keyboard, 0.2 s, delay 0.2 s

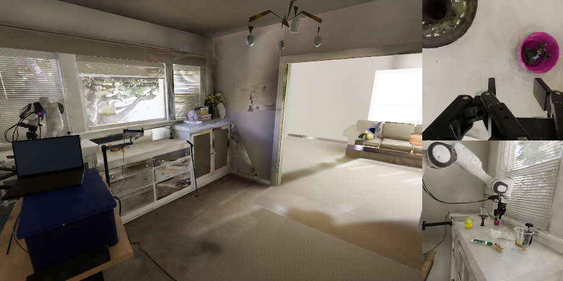R -1798 525 1996, -18 96 -22, -92 -9 38, 49. Camera 601, 0 25 97, 100 0 0

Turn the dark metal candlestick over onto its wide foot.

> d21 f1 s6 k6 e4 j3 x1
